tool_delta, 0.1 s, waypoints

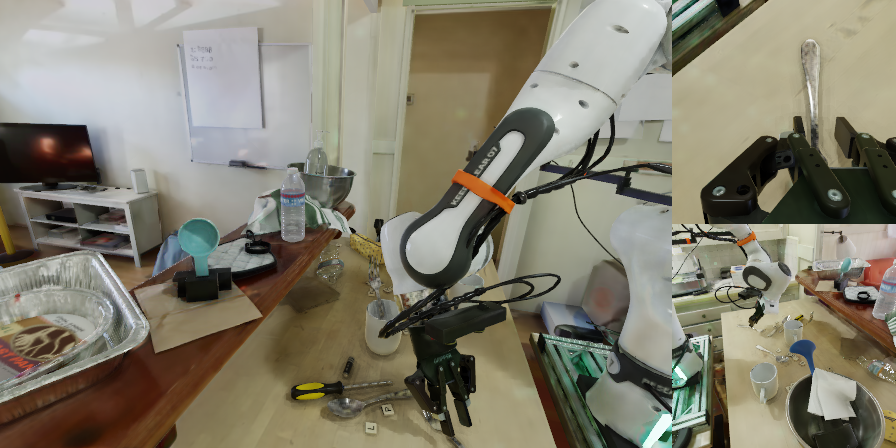R 211 476 383, 26 82 -50, -89 0 -46, 35. Camera 516, 1 34 94, 100 -3 0

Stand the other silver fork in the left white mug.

R494500519501496498501
